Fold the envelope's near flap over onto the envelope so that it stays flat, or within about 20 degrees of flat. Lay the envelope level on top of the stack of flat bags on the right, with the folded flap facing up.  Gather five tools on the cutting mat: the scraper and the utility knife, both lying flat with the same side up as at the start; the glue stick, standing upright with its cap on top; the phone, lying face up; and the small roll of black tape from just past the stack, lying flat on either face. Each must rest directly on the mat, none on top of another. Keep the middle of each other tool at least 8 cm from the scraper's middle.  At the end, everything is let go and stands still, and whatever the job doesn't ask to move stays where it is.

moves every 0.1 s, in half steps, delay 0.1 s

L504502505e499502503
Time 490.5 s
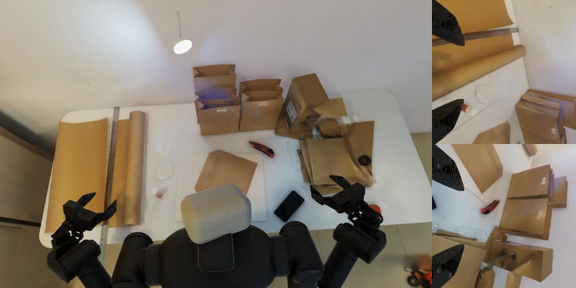C567 R606766321464556574590499544093e579750209 L383770306524559577595501470092e425751199

L513508518501504497500e497504508
L529516537502508495500e493510519
L546522555503512492500e491516528
L565528571504516489500e489518538
L582532583504520489500e488520545
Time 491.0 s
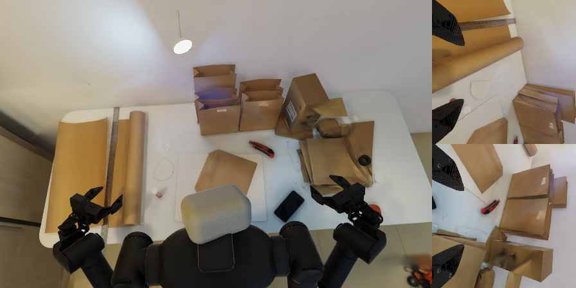C567 R606766321464556574590499544093e579750209 L392774316533556576593497462092e424753205

L598534589504522489500e487522551
L615536593502526490500e486520558
L630538591501530493500e484520563
L643538587502532495500e484518565
L653540575498534496500e485514567
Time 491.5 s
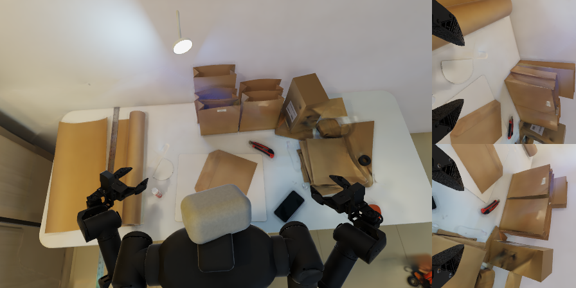C567 R606766321464556574590499544093e579750209 L421784339553552567581492443092e420758219

L658542562496536500500e484512569
L657544547495536504500e484508569
L652550531497536508500e486504564
L643554516496536511500e487500561
L629558501495534513500e486498560
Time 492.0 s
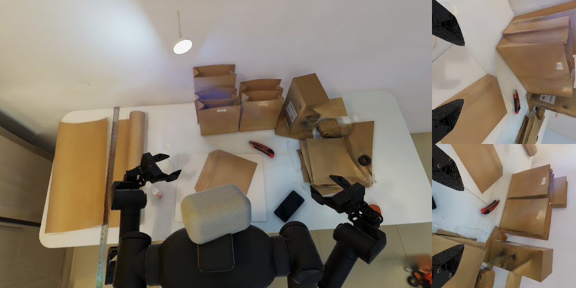C567 R606766321464556574590499544093e579750209 L455795349567556549563492423092e417760234

L613558490497532517500e486496555
L595562481495530518500e488494550
L577560476495528518500e488492545
L557556475498524519500e489492538
L542552476499520516500e490492529
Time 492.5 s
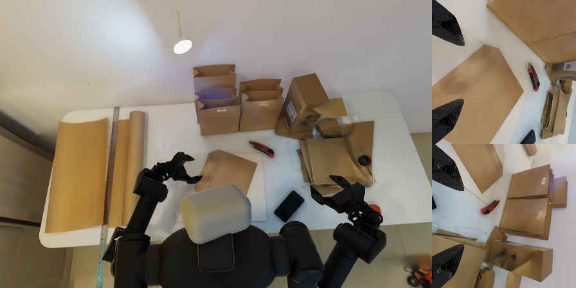C567 R606766321464556574590499544093e579750209 L480810346567568529542497409092e414759246

L531544476498516514500e492494524
L518532482499512512500e495494518
L509518491501506506500e495496509
L501510497e497498504
hold
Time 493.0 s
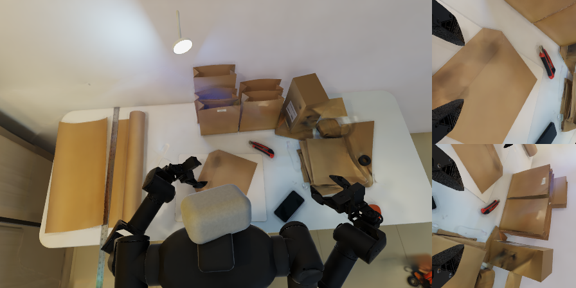C567 R606766321464556574590499544093e579750209 L485818342563574522533500405092e412757251

hold
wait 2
R499504503e500500500
R494514510498498496500e504498500
R487528519497496493500e507498501
R477542526495494489500e512496501
